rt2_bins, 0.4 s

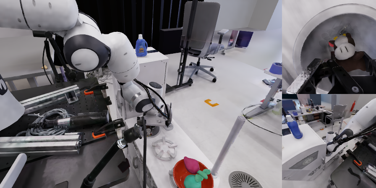R 567 136 -18, -7 10 -99, -94 34 10, 50. Camera 301 -487 701, 29 78 -55, 94 -34 0

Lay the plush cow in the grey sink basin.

0 128 128 128 128 128 128 225
